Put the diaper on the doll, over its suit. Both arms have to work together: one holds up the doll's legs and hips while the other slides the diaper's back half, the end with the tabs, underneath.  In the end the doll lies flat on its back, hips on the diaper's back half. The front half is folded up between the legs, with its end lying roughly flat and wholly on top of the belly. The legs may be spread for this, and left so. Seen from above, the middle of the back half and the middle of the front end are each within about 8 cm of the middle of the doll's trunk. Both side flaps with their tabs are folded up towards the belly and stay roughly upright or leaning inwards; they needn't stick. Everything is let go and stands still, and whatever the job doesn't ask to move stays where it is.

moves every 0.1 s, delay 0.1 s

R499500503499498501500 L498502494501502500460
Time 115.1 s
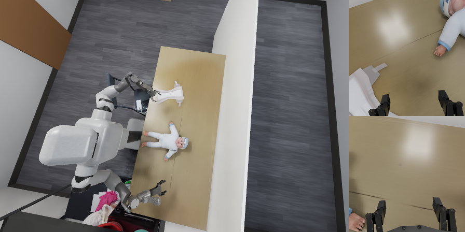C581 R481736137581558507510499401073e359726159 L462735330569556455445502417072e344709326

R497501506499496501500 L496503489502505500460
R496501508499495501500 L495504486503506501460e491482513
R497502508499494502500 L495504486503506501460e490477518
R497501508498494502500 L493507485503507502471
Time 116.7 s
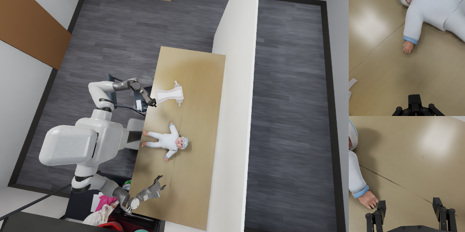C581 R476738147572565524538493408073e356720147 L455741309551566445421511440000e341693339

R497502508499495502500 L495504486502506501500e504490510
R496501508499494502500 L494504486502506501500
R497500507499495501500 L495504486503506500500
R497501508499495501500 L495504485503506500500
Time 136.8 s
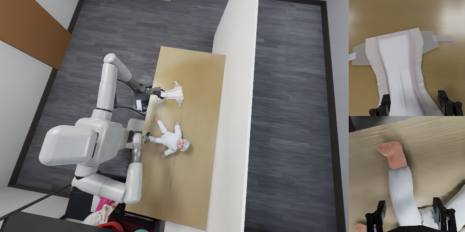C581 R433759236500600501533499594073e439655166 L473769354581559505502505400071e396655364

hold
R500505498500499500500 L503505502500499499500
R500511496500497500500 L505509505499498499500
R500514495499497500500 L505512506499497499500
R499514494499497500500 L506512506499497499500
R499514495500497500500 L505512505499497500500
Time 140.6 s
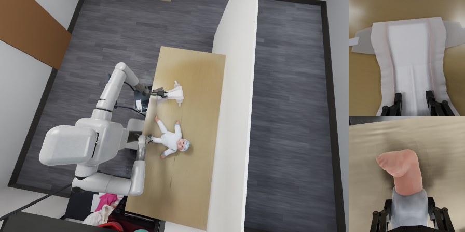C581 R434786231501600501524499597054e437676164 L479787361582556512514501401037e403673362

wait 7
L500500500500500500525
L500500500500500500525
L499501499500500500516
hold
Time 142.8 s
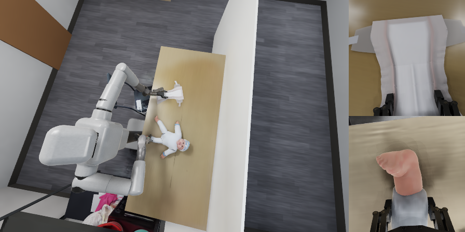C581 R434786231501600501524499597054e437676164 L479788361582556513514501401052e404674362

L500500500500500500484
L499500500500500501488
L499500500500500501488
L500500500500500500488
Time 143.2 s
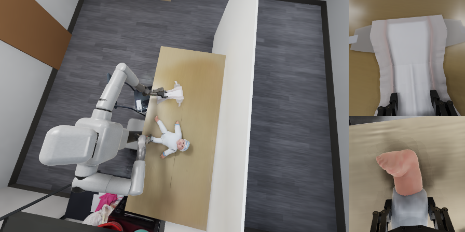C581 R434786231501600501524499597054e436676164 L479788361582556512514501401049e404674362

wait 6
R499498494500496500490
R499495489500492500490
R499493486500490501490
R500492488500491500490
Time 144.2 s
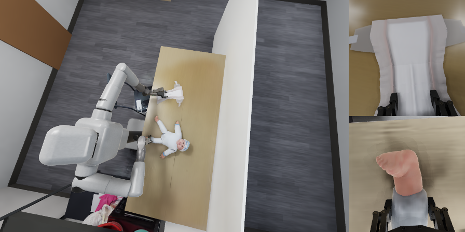C581 R433784228499600501514499599054e436674162 L479788361582556512514501401049e404674362

R502491489500492499490
R503490489500492499490
R503489489500492500490
R504489489500491499490
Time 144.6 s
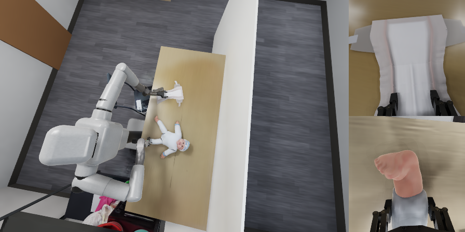C581 R433781223499600501502499600054e436669158 L479788361582556512514501401049e404674362

R504492492500494499490e498494491
R504490494500495499490e497495492
R504487494500495500490
R505485494500494500490
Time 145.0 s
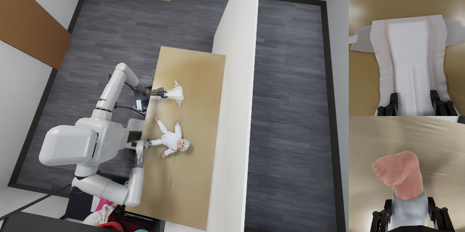C581 R434778220499600500493500600054e435666155 L479788361582556512514501401049e404674362

R506485495500493499490
R505486495500493499490
R506485498500497499490
R506484501
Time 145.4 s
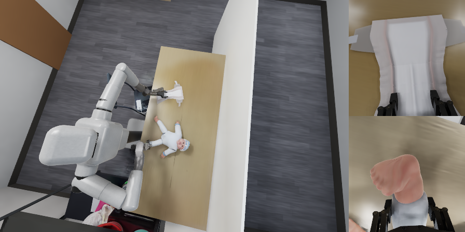C581 R435773217499600500485500599053e435661153 L479788361582556512514501401049e404674362

R506483503
R506483503501501499490
R507483503
R506483502
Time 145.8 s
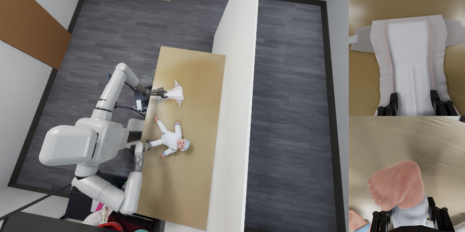C581 R436767218499600500487500599053e434658152 L479788361582556512514501401049e404674362

R505488502
R505488502500501499490
R505486503
R506484504500501499490
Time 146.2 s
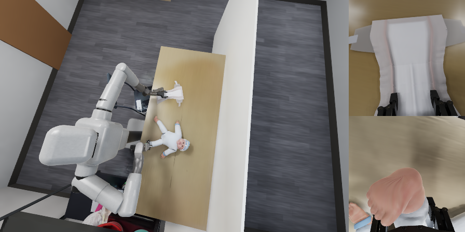C581 R438762219500600500488500599053e434655151 L479788361582556512514501401049e404674362

R506484504500501500490
R506484503501501500490
R507484503e499484502
R505488502e500484504
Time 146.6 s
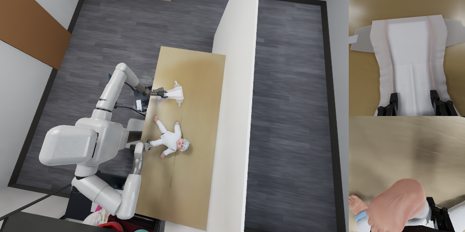C581 R439757220499600501490499599053e434651151 L479788361582556512514501401049e404674362

R506488502499501499490 L497498498500501502490
R507486503 L494495496499502504490
R509484505500502499490 L493493496499503504490
R509484505 L494492496500503504490
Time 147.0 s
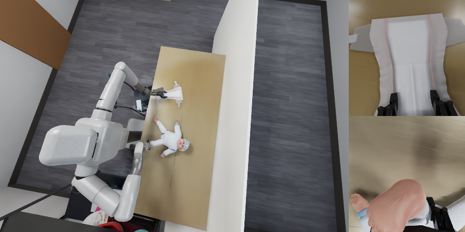C581 R441752220498600500491500600053e434647152 L477787360580560510512501401049e403671363

R509484504501502498490 L494493495500503504490
R509483504e498482505 L495492495500503504490
R508487503e499481507 L497494497500502503490
R508488503500501499490 L499496495500502502490
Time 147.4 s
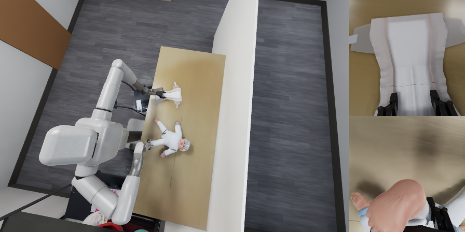C581 R443747222499600501493499600053e433643153 L475785359576564507508502400049e401666364

R508487503 L498498493500504502490
R509484504500502499490 L497498492500505503490
R509483504 L497498493500505503490
R509484505500502498490e497483506 L498498492500505503490
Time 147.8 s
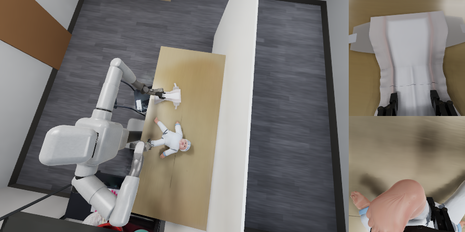C581 R445743222499600500495500600053e433639154 L473785355574568502501502400049e400664364

R508484505e497481508 L497498493500505503490
R508488503 L499498495500503502490
R505493501 L497498493501504503490
R503497501 L495498488501507505490
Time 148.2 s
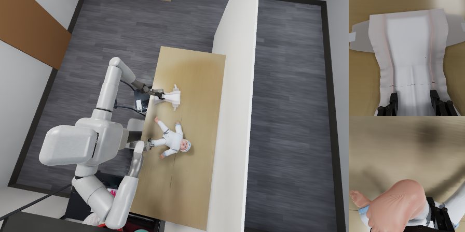C581 R446739223500600500497500600053e432634156 L471785352570571498495502400049e399662364

R502497501 L495497487500508506490
R502497501e498490506 L496497489500507504490
R502497501e498488507 L496497490500507504490
R503497500 L495498488500507505490
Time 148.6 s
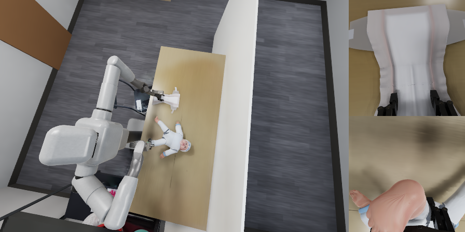C581 R447738224500600500497500600053e432633157 L469785347564577490483501401049e398659364

L496497487501507504490
L496498486500507505490
L498498492500504503490
L499497492500502500490
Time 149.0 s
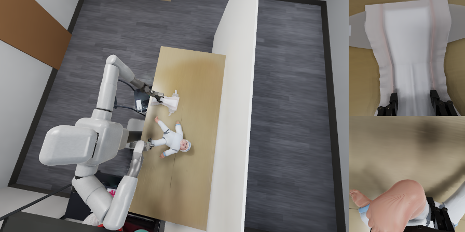C581 R447738224500600500497500600053e431632157 L467784343558580486475501403049e397658364

L496498488500502500490
L495499486500503501490
Re499494504 L494500487
Re499494505 L494499487500502501490
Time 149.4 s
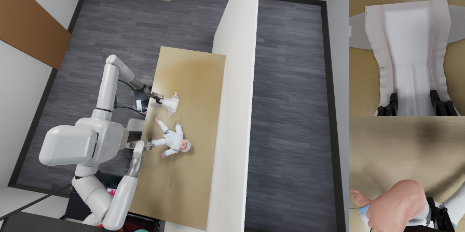C581 R447738224500600501497499600053e431631157 L465784338557581484472501404049e397657364

L494499486500503501490
L496499491
L496499491
L495500488500501500490
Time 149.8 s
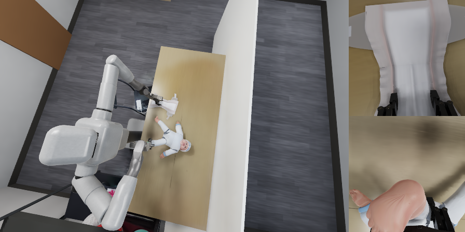C581 R447738224500600500497500600053e431630158 L464784333556581483470501405049e397658364

L494500485
L494500485500502501490
L494500484
L494500485
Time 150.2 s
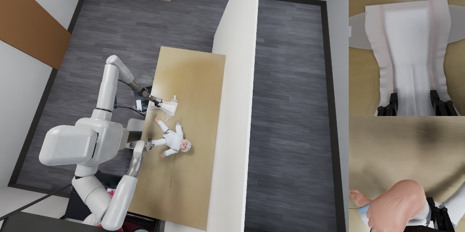C581 R447738224500600500497500600053e431630158 L462784328555581482468501405049e397658364

L494500485499502500490
L494500486
L494500486
L494500484500502500490
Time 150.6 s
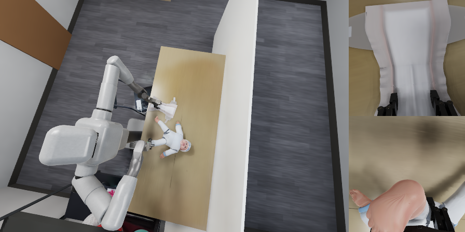C581 R447738224500600500497500600053e431630158 L460784322555581481467501406049e398659364

L494501484
L494501485
L493501485500502501490
L493500486
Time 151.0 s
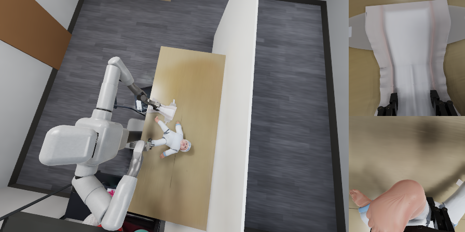C581 R447738224500600500497500600053e431630158 L458784316555581480464501407049e399661364

L494500486
L494500485500501500490
L494500485499502500490
L493501485
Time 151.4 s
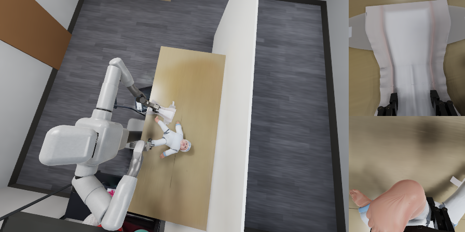C581 R447738224500600500497500600053e431630158 L456784311555581479463501407049e399663364

L494501486500502501490
L493500484
L495499486
L494500485500501500490
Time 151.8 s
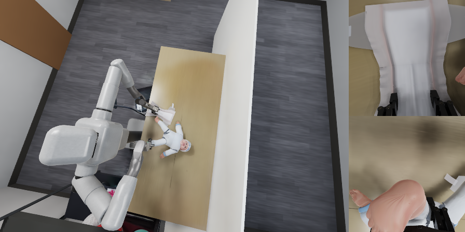C581 R447738224500600500497500600053e431630158 L454784305554581478462500408049e400665364

L494500486500502500490
L493500485
L494500486
L493501484500502501490
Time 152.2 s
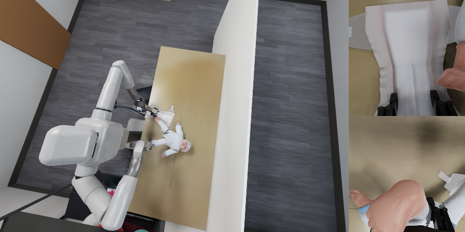C581 R447738224500600500497500600053e431630158 L452784300554581477460501408049e401667363

L494500485
L494500486500502500490
L494500486
L493500486
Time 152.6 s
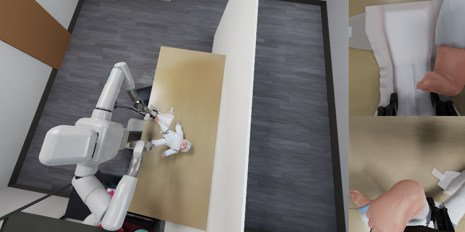C581 R447738224500600500497500600053e431630158 L450784294553581476458501409049e403671363

L494500485499502500490
L494500485e497510499
L493500486e496511499
L492500485500501501490
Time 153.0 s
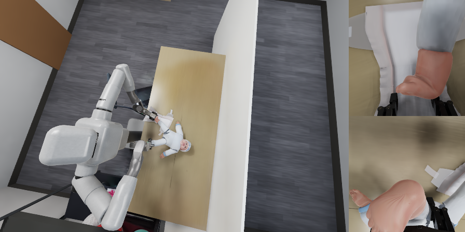C581 R447738224500600500497500600053e431630158 L448784289553581475457501410049e403674362

L494500486
L496499486500502500490
L497500485
L496500484500502500490
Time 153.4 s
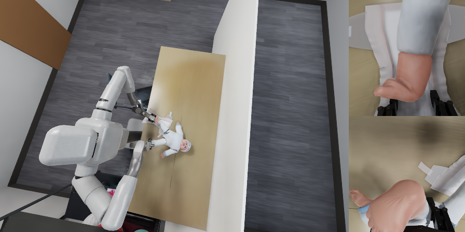C581 R447738224500600500497500600053e431630158 L446784283552581474455501411049e403678361

L496499484
L496499485499502500490
L497499484
L497500486
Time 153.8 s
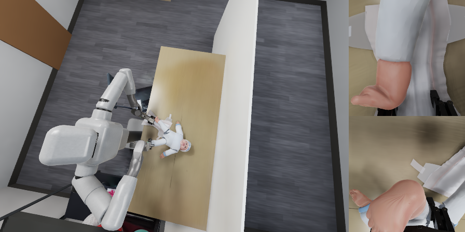C581 R447738224500600500497500600053e431630158 L445784277552581473453500412049e404683359

L499499485500501500490
L501499485
L503498483
L505498483499501499490
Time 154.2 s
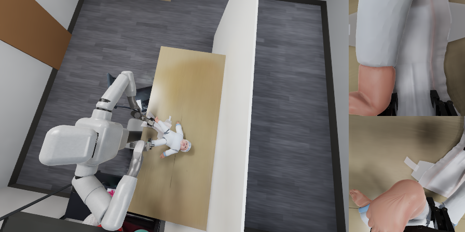C581 R448738224501600500497500600053e431630158 L444785272550582473452501412049e406688357

L506497482
L504498489
L505499489
L508500489
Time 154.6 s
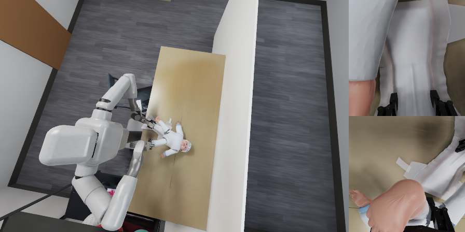C581 R448738224501600500497500600053e431630158 L445784266551581472452500413049e407692355

L510499487e500512494
L510499488e499512493
L509500489
R496505502 L509500489
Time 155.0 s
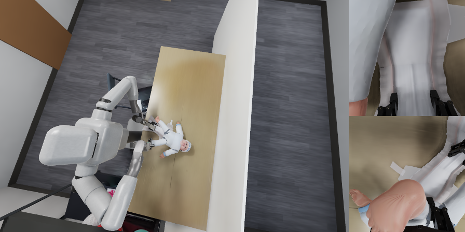C581 R447738224501600500497500600053e431630159 L449784261551581472451500413049e408697352

R494511503 L510500490
R493513503 L510499490
R493513503 L510499490
R494513503 L510499490
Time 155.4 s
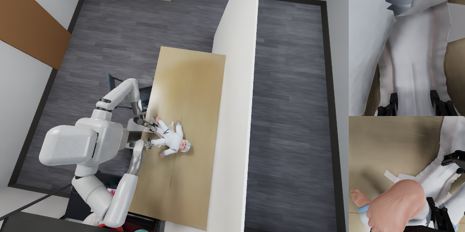C581 R444743225500600500497500600053e433632160 L452784257551581472451500413049e409700349

R495511503 L509499492
R495511502 L505499496
R495512503 L503500499
R494514502
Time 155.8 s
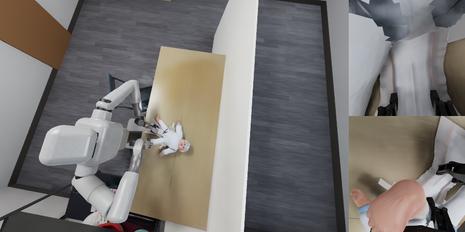C581 R442747226500600500497500600053e434635161 L454784255551581472452500413049e411702347

R495514503e505515500
R495514503e505516500
R495511503
R496511502
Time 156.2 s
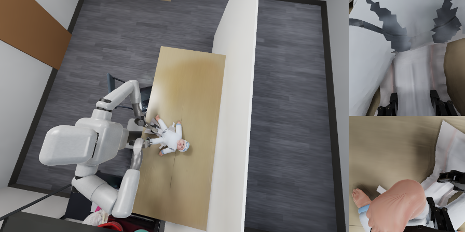C581 R440753227500600500497500600053e436640162 L454785255551581472452500412049e411702347

R496513502
R495515502
R495515501e504518499
R495515501e503520497
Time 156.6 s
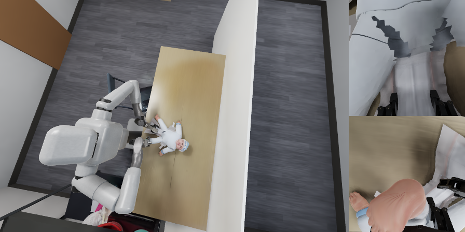C581 R438758227501600500496500600053e437644164 L454785255551581472452501413049e411702347

R495512502
R497512501
R497514500
R497515499
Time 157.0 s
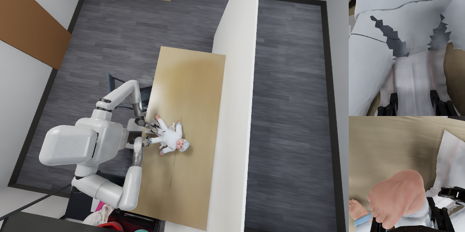C581 R436763228500600500496500600053e438649163 L454785255551581472452501413049e411702347

R498514499e501518497
R498513499e500519496
R497512500
R498509500
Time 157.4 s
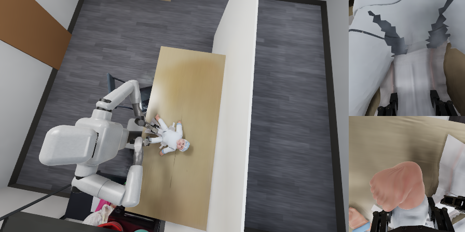C581 R435767228500600500496500600053e438654163 L454784255551581472452501413049e411702347

R498509499
R499509499
R499508499e499513497
R499508499e499514495
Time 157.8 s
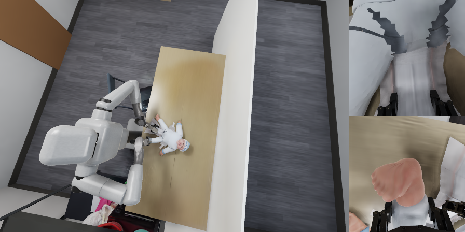C581 R434770228501600500496500600053e439657163 L454784255551581472452501412049e411702347

R499507500
R499506500
R500506500
R499506500
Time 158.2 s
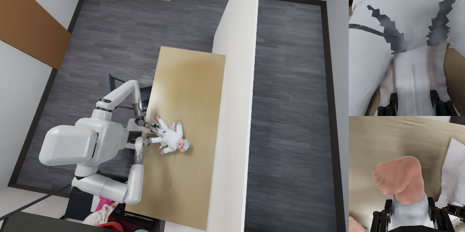C581 R434773228500600500497500600053e438660163 L454784255551581472452501412049e411702347

R499505499
R499505499e498510496
R499506499e498512495
R499505500
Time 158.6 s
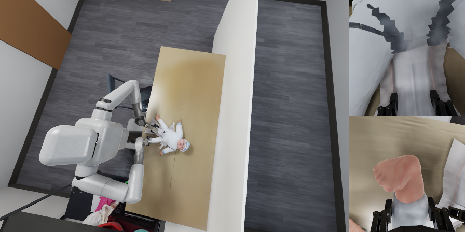C581 R434774228501600500496500600053e438663162 L454784255551581472452501412049e411702347

R499505500
R499505500
R499505500
R499505499
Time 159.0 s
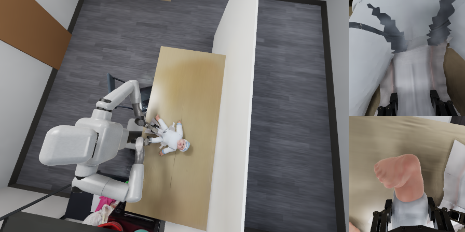C581 R434776228501600500497500600053e438665162 L454784255551581472452501412049e411702347

R499505499e498508497
R499504500e498508497
R499502500
hold
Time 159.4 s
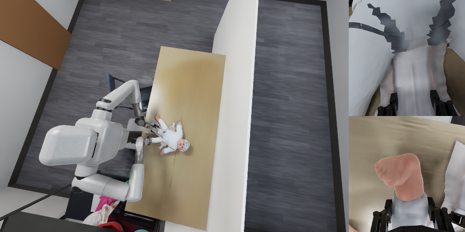C581 R434777228501600500497500600052e438667162 L454784255551581472452501413049e411702347

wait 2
R500506500
R501512501
R501513501
R501513501
